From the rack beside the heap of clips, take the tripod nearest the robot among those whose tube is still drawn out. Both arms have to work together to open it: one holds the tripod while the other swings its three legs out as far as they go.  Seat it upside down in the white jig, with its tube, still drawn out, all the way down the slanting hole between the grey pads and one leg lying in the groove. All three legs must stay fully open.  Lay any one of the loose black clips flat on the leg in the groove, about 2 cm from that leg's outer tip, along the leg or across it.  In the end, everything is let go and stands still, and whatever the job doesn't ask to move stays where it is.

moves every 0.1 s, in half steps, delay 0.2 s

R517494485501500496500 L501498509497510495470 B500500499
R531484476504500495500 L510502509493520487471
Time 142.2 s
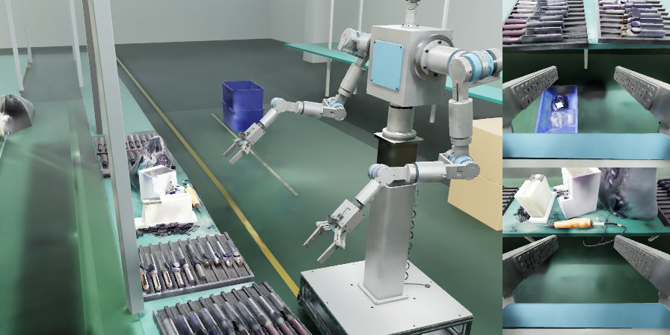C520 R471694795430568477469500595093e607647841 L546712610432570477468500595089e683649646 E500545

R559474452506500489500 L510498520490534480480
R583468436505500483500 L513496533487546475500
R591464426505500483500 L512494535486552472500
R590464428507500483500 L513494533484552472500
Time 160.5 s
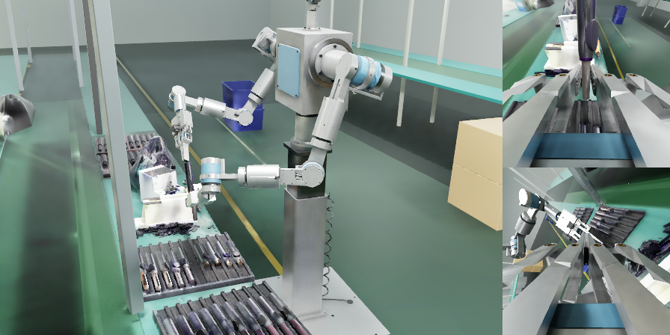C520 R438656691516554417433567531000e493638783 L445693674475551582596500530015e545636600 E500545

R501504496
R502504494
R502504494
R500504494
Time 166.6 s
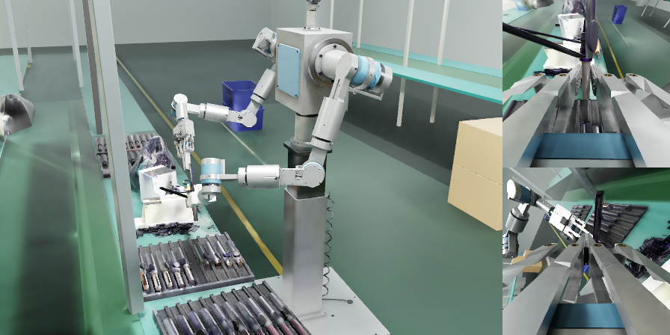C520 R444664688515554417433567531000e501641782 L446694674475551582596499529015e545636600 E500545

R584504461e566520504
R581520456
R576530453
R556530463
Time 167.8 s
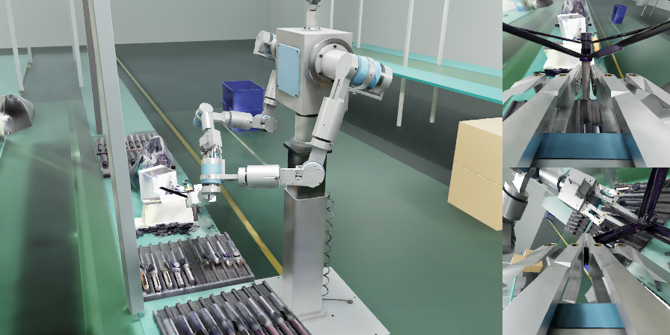C520 R467671674516554417433567531000e517645782 L446694674475551582596500529015e545636600 E500545

R484500505506486514528
R469500513511474525523
R457500518516464535505
R450498520518460537500e386468502
R450498520520458538500e392460497
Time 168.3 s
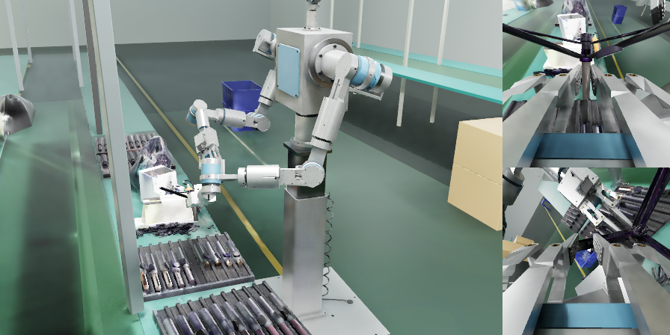C520 R462671676520563425418552521027e505642782 L446694674475551582596500529015e545636600 E500545

R447500521520460538500
R450498520518460537500
R455500517518462537500
R460502513516464535500
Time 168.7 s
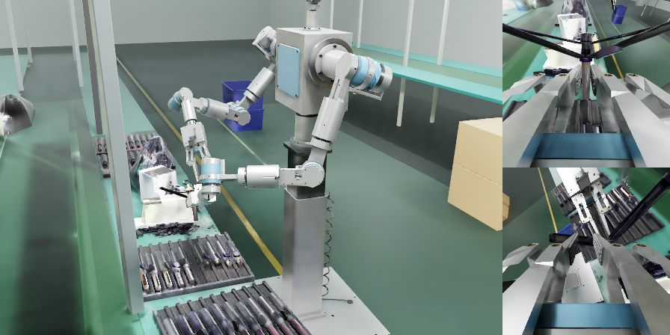C520 R452672680522578441403526498027e486635780 L446694674475551582596500529015e545636600 E500545

R465516506512476523500
R466528500507488513500
R478532495503494505500
R488528492
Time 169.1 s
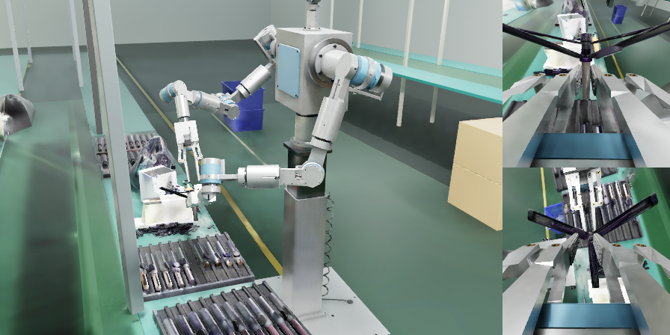C520 R444675682517586452402509481027e477629778 L446694674475551582596500529015e545636600 E500545

R494514494
R499504497
hold
hold
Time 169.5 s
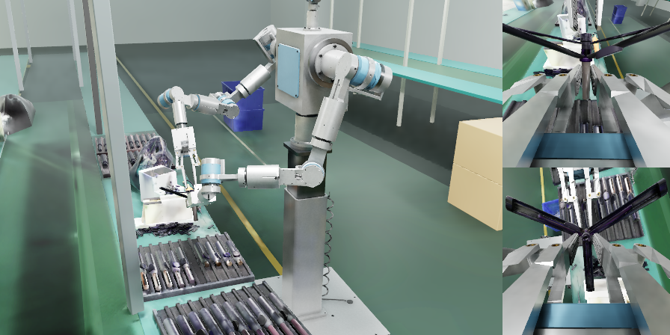C520 R443679681517586452402509481027e477628778 L446694674475551582596500529015e545636600 E500545

hold
R501508498501496504496
R501520498501490509500
R503524497499490508500
R504524493501494504500
R505522491
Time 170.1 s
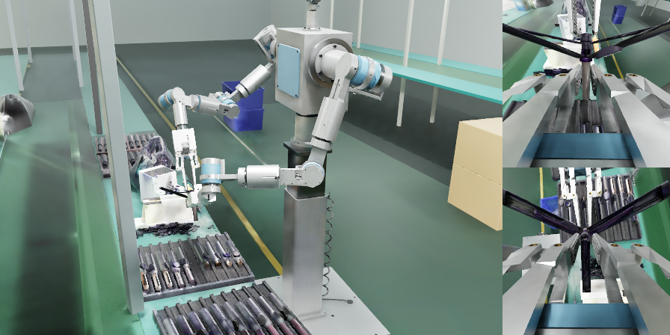C520 R443682680515587453403503475024e477628778 L446694674475551582596500529015e545636600 E500545

R503518490
R500510494
hold
R500502500500500500477
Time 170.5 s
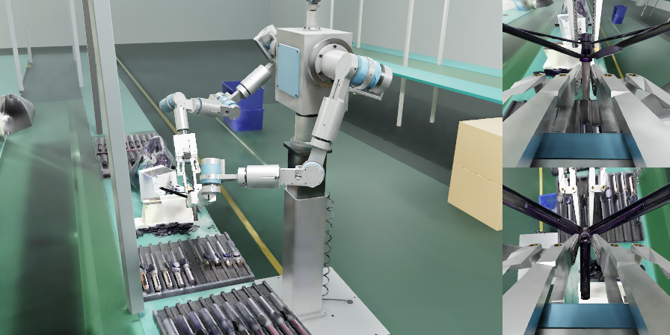C520 R444686679515587454403503474024e478629777 L446694674475551582596500529015e545636600 E500545

R500502500500500500477
R500500500500500500488
R500500500500500500489
R500500500500500500489
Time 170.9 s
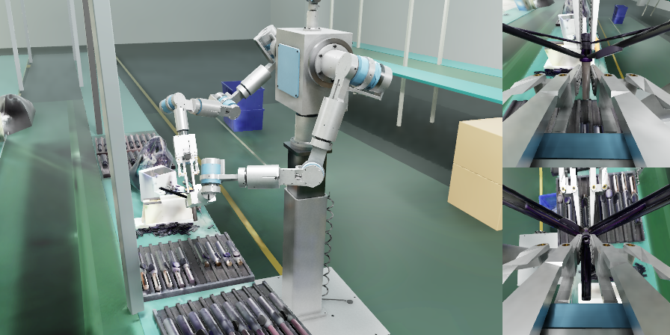C520 R444686679515587454403503474012e478629777 L446694674475551582596500530015e545636600 E500545

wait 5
L500500500500500500521
L500500500500500500521
L500500500500500500519
hold
hold
hold
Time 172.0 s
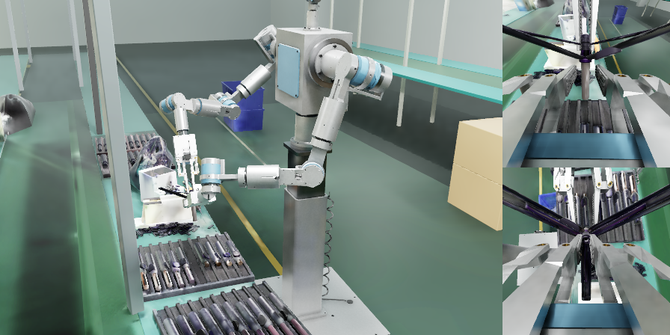C520 R443686679515588454403503474012e478629777 L445693674475551582596500530035e545636600 E500545

hold
R496490513 L505494485
R492482525 L510488469
R486480531500508500490 L520478437
R483480533501518498490 L528470412
R477482533505538497490 L527474408
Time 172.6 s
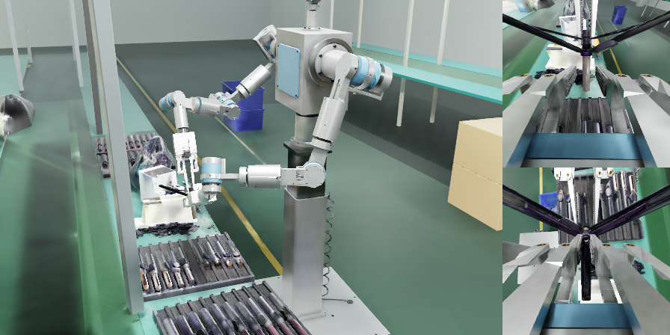C520 R442682683513587453402503478012e479630780 L448689665475550583596500529035e547635595 E500545

R471484531507554498490 L526478418
R469486530507558498490 L518486443
R469486532509558499490 L511490466
R469484532509558499490 L505496485
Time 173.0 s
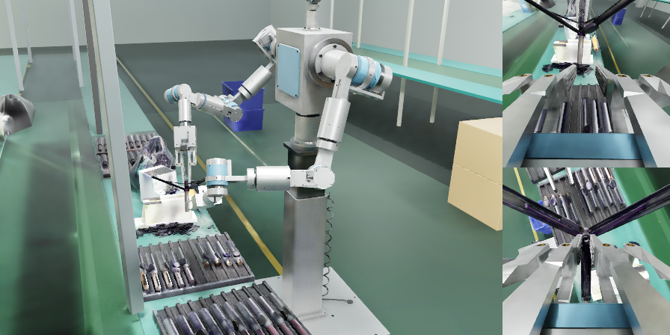C520 R436679689500589455401506513012e482633782 L452686651474551582595499530035e551633588 E500545

R469484530507558498490 L501500496
R469484530507558498490
R471484531509560499490
R471484531509560499490
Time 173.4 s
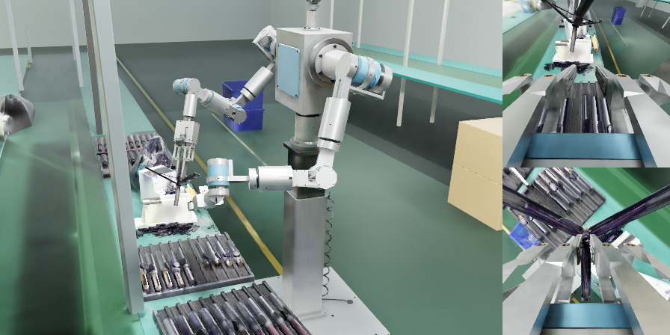C520 R429676697481592467420506560012e485634778 L453685649475550583596500530035e552633587 E500545

R471486531507558498490
R472486529507558498490
R475488528509558499490
R471492531507544498490e478478485
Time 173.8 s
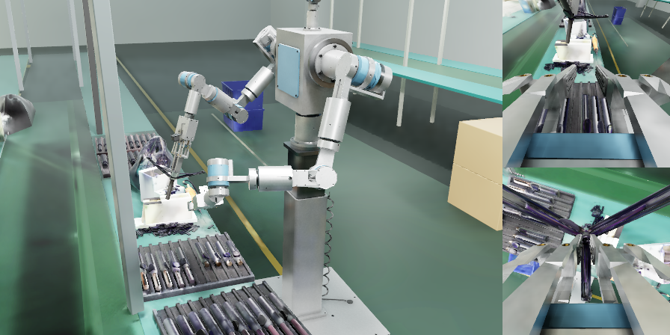C520 R423674703472594481450503586012e486632773 L453685649475550583596500530035e552632587 E500545

R468494536504528499490e469484505
R457506551502512501490
R454518559
R465528539
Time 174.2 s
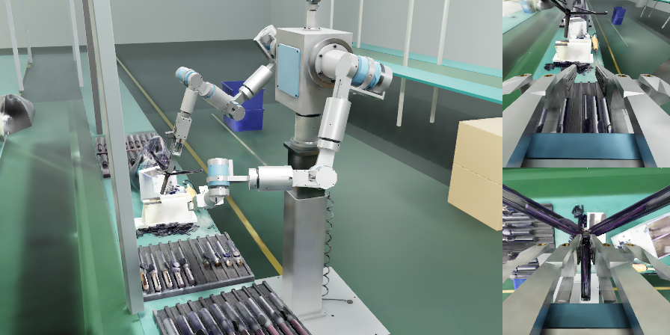C520 R415674712470595491470500596012e483629772 L453685649474550583595500530035e552632587 E500545

R479534512
R489526501
R494516500
R496512499
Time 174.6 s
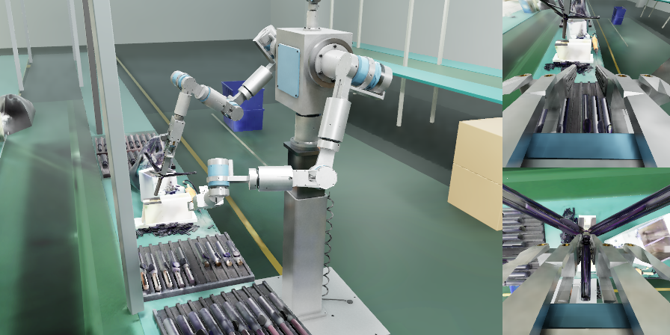C520 R411679716470595491471500596012e482630776 L453685649475550583595500530035e552632587 E500545

R496510499
R498506499
hold
hold
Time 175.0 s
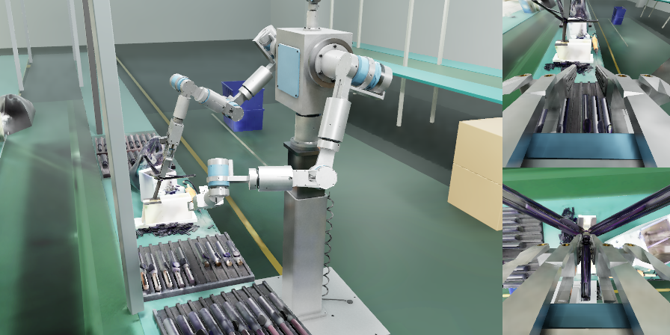C520 R410681715470595491471500596012e482631776 L453685649475550583595500530035e552632587 E500545

hold
R497502501
R497506501
R497508501
R497506501
R497506501
R497508501
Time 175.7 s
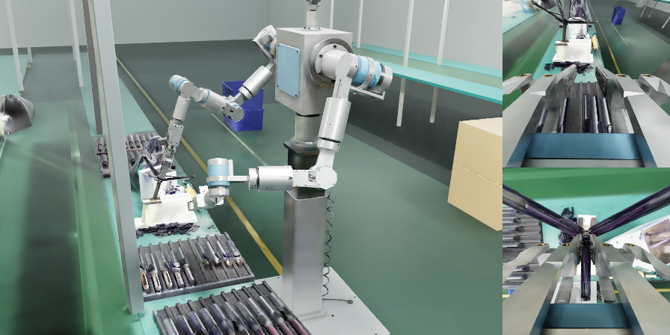C520 R410682716469595491471500596012e482631777 L453685649475550583595500530035e552632587 E500545

R496508499
R496508499
R498508499
R498508499
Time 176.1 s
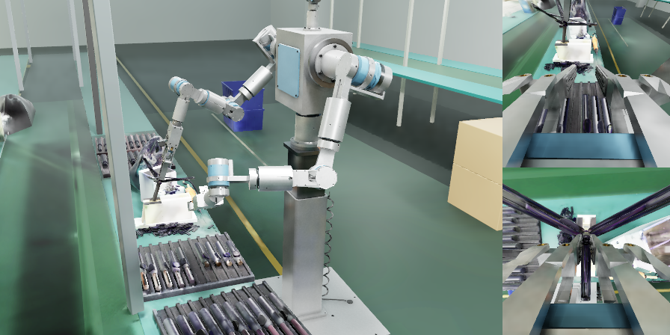C520 R409684716470595491471500596012e482631777 L453685649475550583595500530035e552632587 E500545

R498508499
R498506499
R498506499
R498508499e491498508
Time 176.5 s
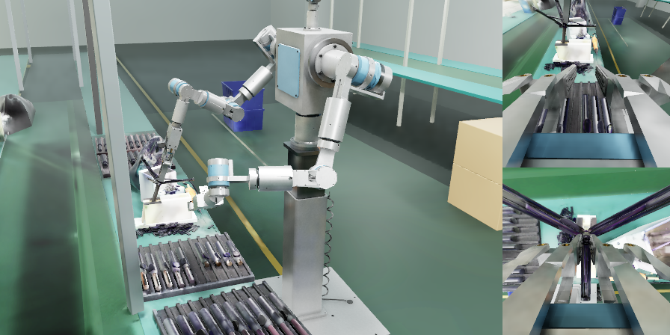C520 R409685715470595491471500596012e482631777 L453685649475550583595500530035e552632587 E500545

R498508499e491498508
R496508501
R498508499
R498506499
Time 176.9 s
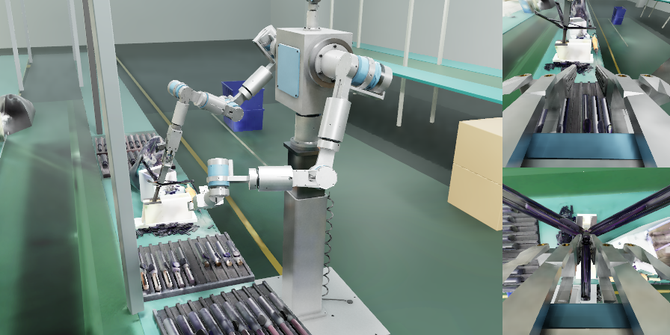C520 R409687715470595491471500596012e482632778 L453685649475550583595500530035e552632587 E500545

R498506499
R496508499
R498506499
hold
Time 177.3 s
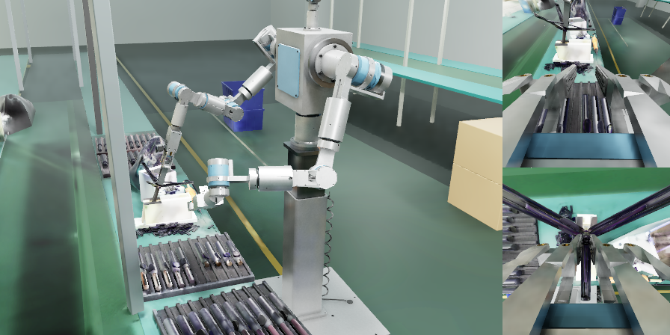C520 R408689715470595491471500596012e482632778 L453685649475550583595500530035e552632587 E500545

hold
hold
R494516498
R487532494
R482542492
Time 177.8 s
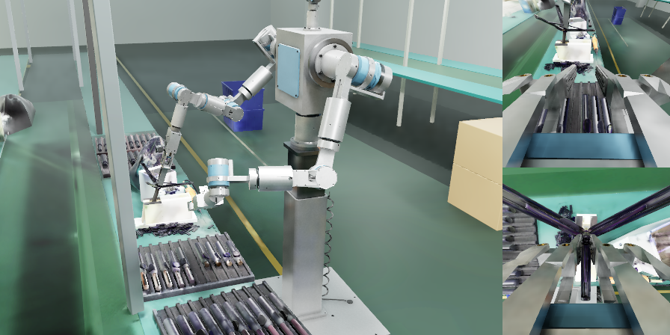C520 R407691715470595491471500596012e482632778 L453685649475550583595500530035e552632587 E500545

R479546493
R485534495
R490522497
R495514496
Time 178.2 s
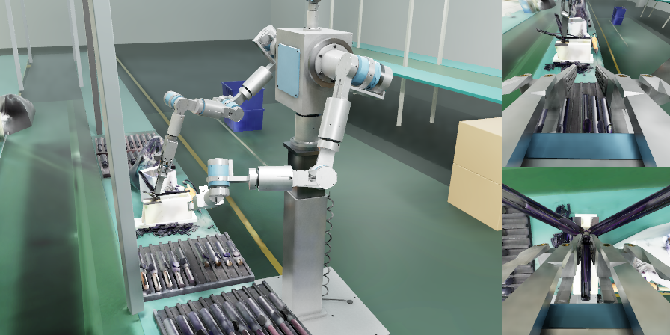C520 R404699714470595491472500596012e482632778 L453685649475550583595500530035e552632587 E500545

R496512499
R498506499
hold
hold
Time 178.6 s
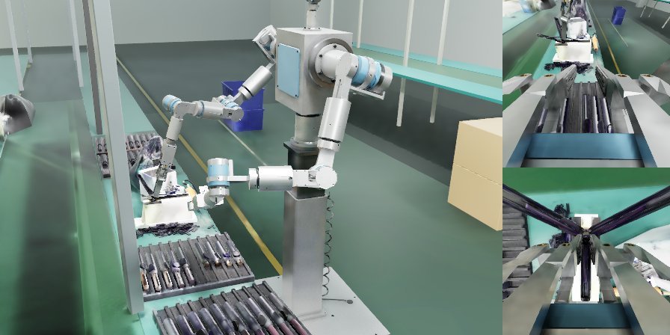C520 R403701714470595491471500596012e482631778 L453685649475550583595500530035e552632587 E500545

hold
R500500500500500500515
R500500500500500500515
R500500500500500500513
hold
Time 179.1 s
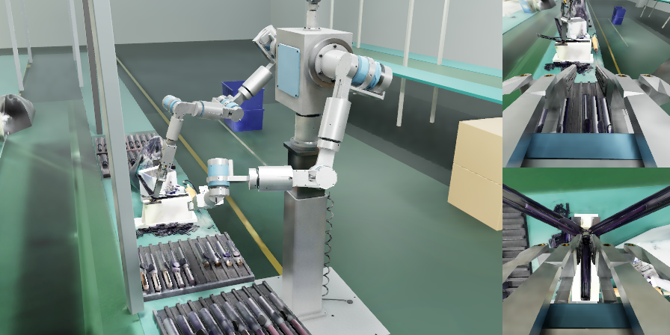C520 R403701714470595491471500596024e482631778 L453685649475550583595500530035e552632587 E500545

hold
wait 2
R506480502
R514460502
R529458501503492497505
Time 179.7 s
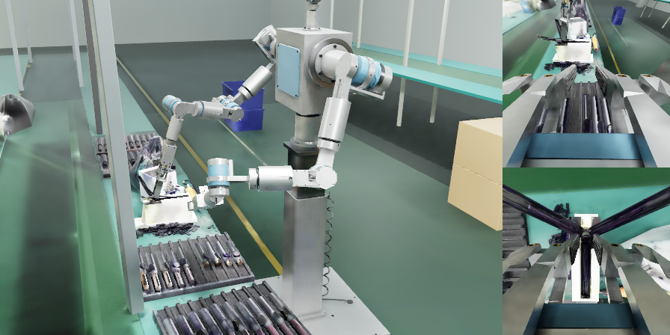C520 R404699714470595491471500596025e481631778 L453685649475550583595500530035e552632587 E500545

R540464498504482493505
R567484488509464486500
R590504480512448481500
R596512480514444477500
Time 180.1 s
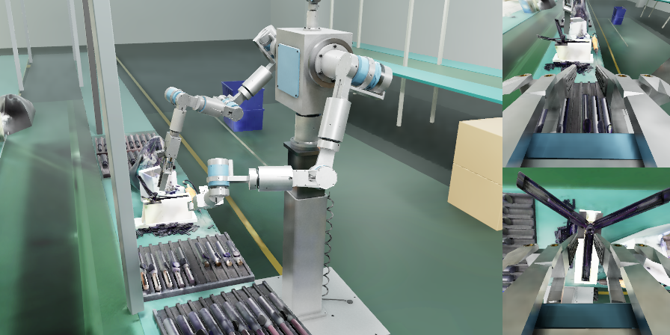C520 R415693712479597490452498588029e481630777 L453685649475550583595500530035e552632587 E500545

R597514478514444477500
R603520478514450483500
R612526479512458489500
R616538478509462490500
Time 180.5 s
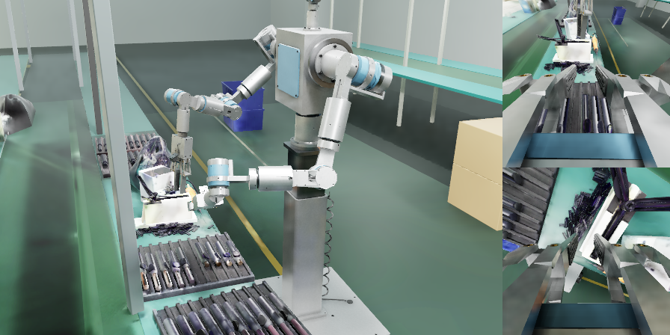C520 R436697708495600495422499562029e483630774 L453685649475550583595500530035e552632587 E500545

R615548480509466492500
R582568486506478495500
R551582491503488499500
R523590499e515516513
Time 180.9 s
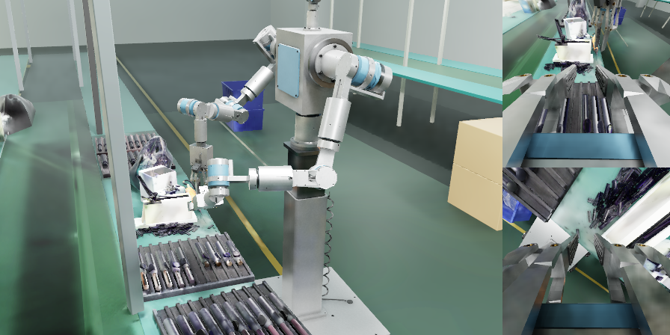C520 R456708704500600500410500544029e489633772 L453685649475550583595500530035e552632587 E500545

R511592499e507510511
R501570503
R499544502
R500522500
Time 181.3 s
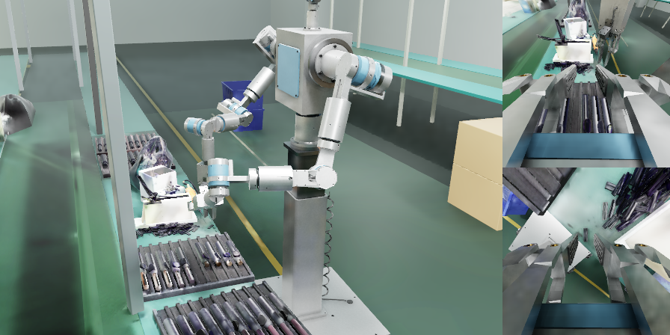C520 R458725704500600500410500544029e492636773 L453685649475550583595500530035e552632587 E500545

R500506500
hold
hold
hold
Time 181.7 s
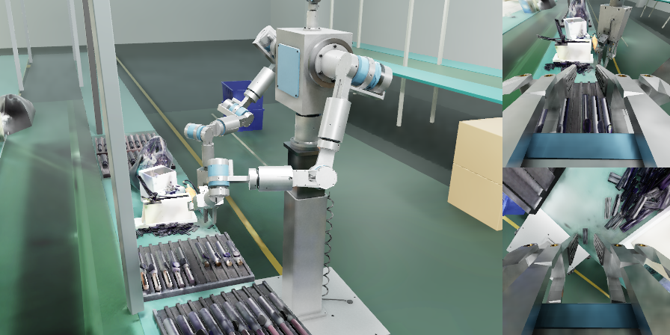C520 R458726704500600500410500544029e493636773 L453685649475550583595500530035e552632587 E500545

R500502500501500498494
R501506498501500498494
R503508499
R501506498
R500506500
R499506497
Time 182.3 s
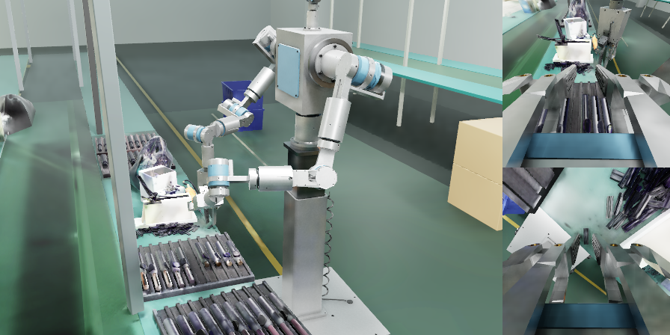C520 R458728704501600500410501544023e493636773 L453685649475550583595500530035e552632587 E500545

R499508497
R500508500e489498507
R500506500e489498509
R497504501
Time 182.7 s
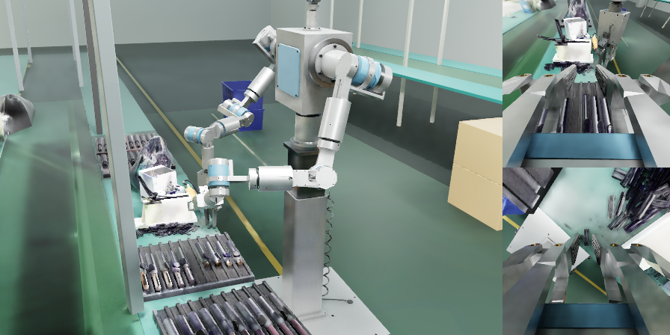C520 R459729703501600500410501543023e493636773 L453685649475550583595500530035e552632587 E500545

hold
R498502499
R500504500
hold
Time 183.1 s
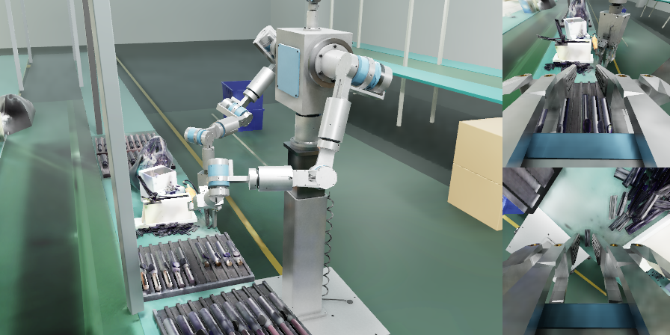C520 R459730704501600500410501543023e492636773 L453685649475550583595500530035e552632587 E500545

R498502499
R498502499
R500502500
R500504500e489498507
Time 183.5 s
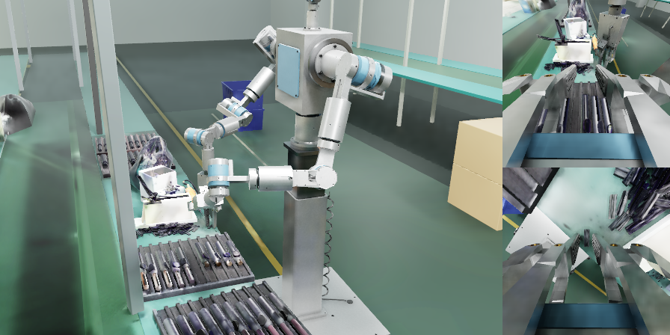C520 R458731704501600500410501543023e491635773 L453685649475550583595500530035e552632587 E500545

Re487498507
R497502501
R497504501
hold
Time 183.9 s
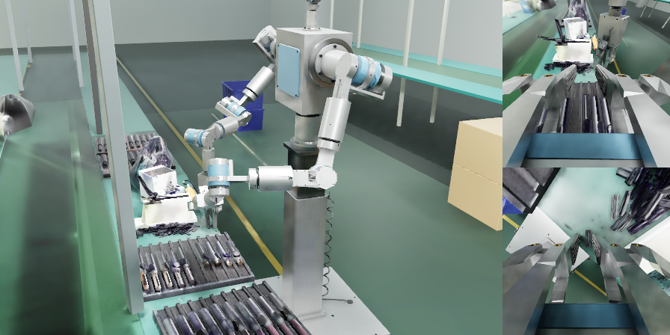C520 R459731703501600500410501543023e490635774 L453685649475550583595500530035e552632587 E500545

R500500500
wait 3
R500502500500500500492
R500502500500500500492
R500500500500500500488
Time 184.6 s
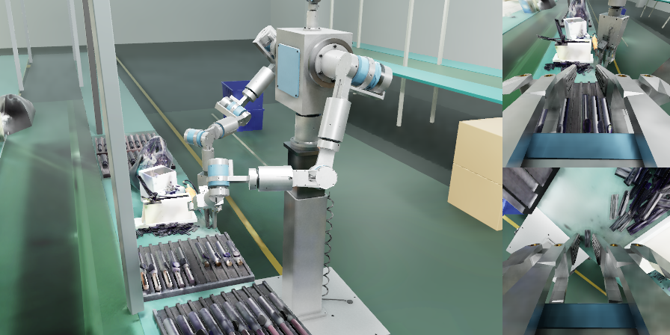C520 R458731704501600500410501544018e490635774 L453685649475550583596500530035e552632587 E500545

R501500498500500500493
hold
hold
hold
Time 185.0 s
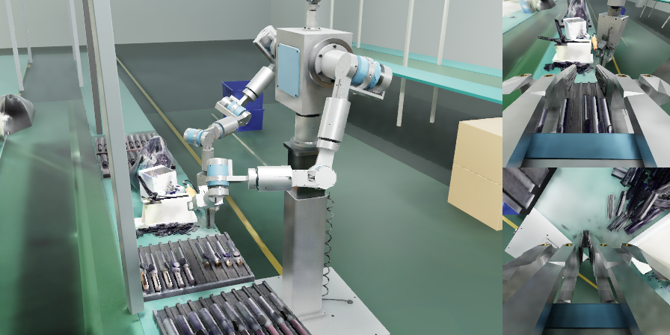C520 R458731704501600500410501544009e490635774 L453685650475550583596500529035e551632587 E500545

hold
R500482500500500500491
R500466500500500500491
R500436500500500500492
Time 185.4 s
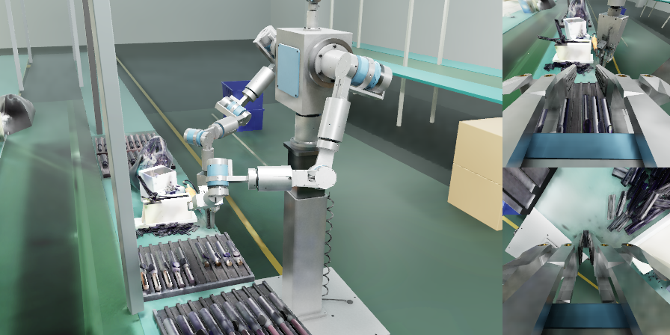C520 R458730704501600501410500543009e490635774 L453685650475550583596500529035e551632587 E500545

R499414502500500500492
R500392500500500500492
R500380500
R490398505500504500492
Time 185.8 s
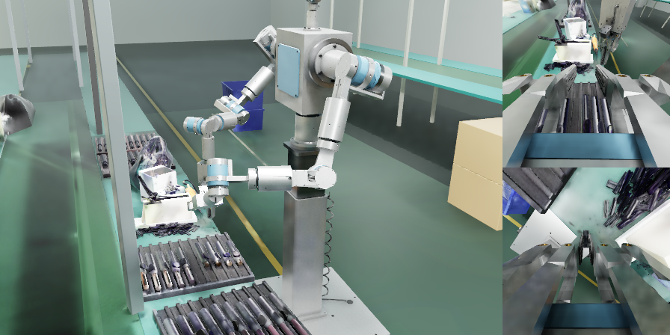C520 R459710704501600501410501543009e486633774 L453685650475550583596500529035e551632587 E500545

R479420512500508500492
R461452525500530500492
R443476535500552500492
R430492543500560500492
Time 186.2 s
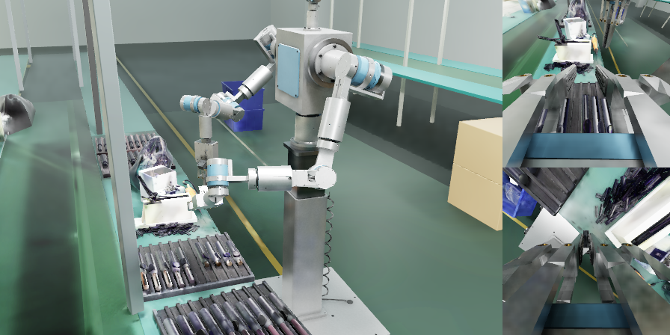C520 R454696706501600500415501553009e482630774 L453685650475550583596500529035e551632587 E500545

R424498548500560500492
R424500549500560500492
R424500548500560500492
R440506538500548500492
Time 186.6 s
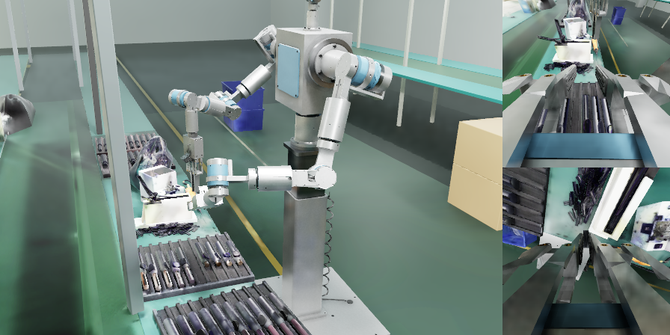C520 R440695716502600500447501585009e478629777 L453685650475550583596500529035e551632587 E500545

R458512529500534500492
R479522514500518500492
R492530504
R500518500
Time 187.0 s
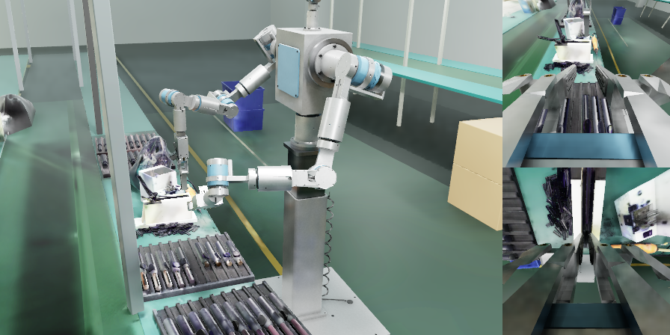C520 R429698722501600499471501596009e476628779 L453685650475550583596500529035e551632587 E500545

R502504501
hold
hold
hold
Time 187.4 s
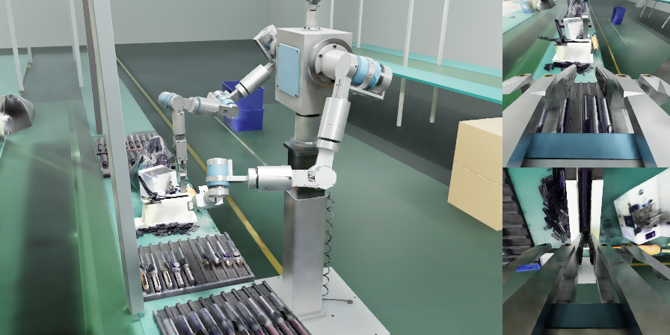C520 R429700722501600499472501596009e477628780 L453685650475550583596500529035e551632587 E500545

R501504498
R501506498
R500506500
R501508498
R501508498
R501506498
R501506498
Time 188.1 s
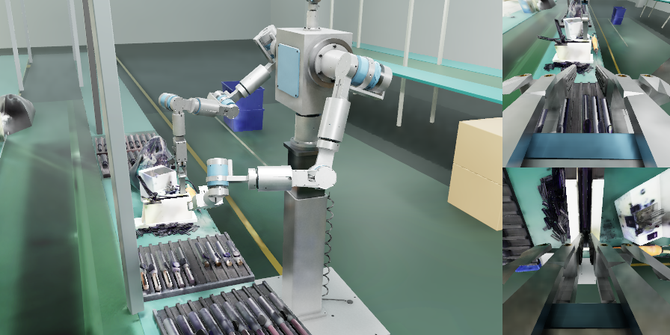C520 R429702722501600499472501596009e477629780 L453685650475550583596500529035e551632587 E500545

R500508500
R500508500
R501506498
R500506500
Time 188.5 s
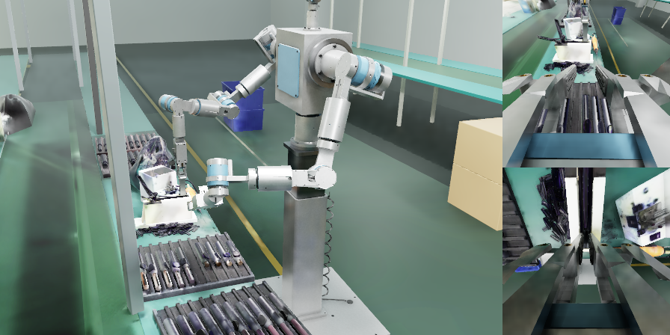C520 R429703722501600499472501596009e477629780 L453685650475550583596500529035e551632587 E500545

R500504500
R500504500
R500504500
R500504500
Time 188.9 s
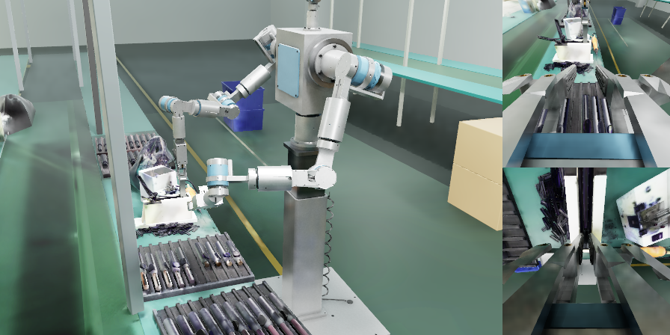C520 R429704722501600499472501596009e477629780 L453685650475550583596500529035e551632587 E500545

R500504500
R500504500
R500500500
hold
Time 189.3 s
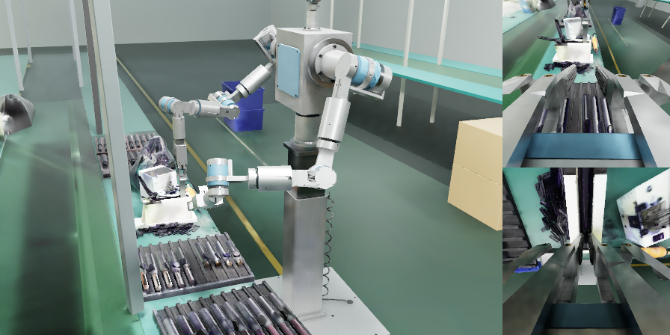C520 R429705722501600499472501596009e477629780 L453685650475550583596500529035e551632587 E500545

hold
R502498501
R502496501
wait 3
R499500502500500500514
R500498500500500500509
R500500500500500500507
R500500500500500500506
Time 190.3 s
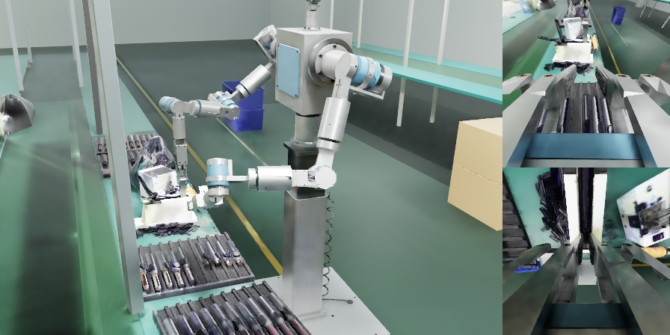C520 R429704721501600499472501596011e478629780 L453685650475550583596500529035e551632587 E500545

R500500500500500500506
R500500500500500500506
R500490500500500500506
R500482500500500500506
R504458501500500500506
